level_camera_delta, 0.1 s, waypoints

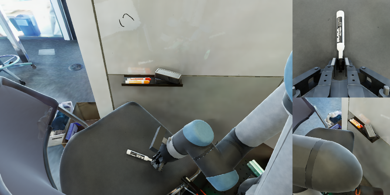R 39 654 324, -40 90 16, 37 0 93, 17. Camera 648, 0 68 73, 100 0 0

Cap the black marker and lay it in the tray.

R494502502502500505484
